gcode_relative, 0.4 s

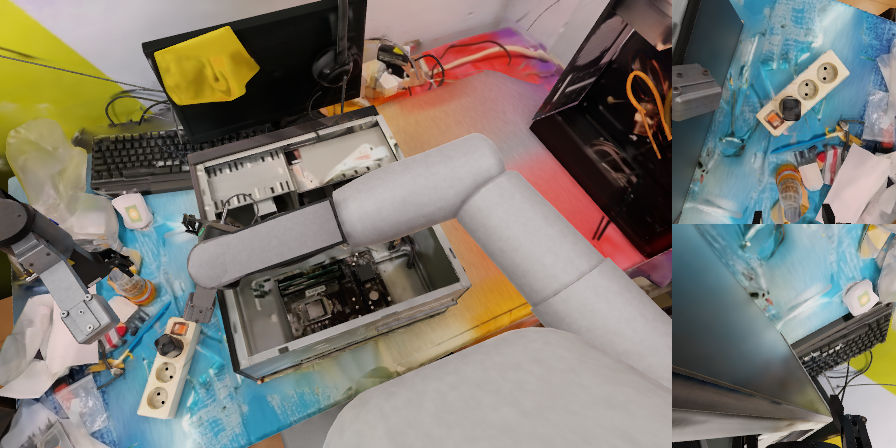R 521 161 174, 67 10 -73, 38 80 46, 62. L 443 337 228, -1 1 -100, -34 94 1, 59. Camera 119 68 832, 42 -18 -89, -39 -92 0

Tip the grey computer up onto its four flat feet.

T1 G91 G1 X0.7 Y0.8 Z-0.6 A-0.1 B0.3 C0.4 S6.2
T2 G91 G1 X0.0 Y0.0 Z0.0 A0.0 B0.0 C0.0 S60.3
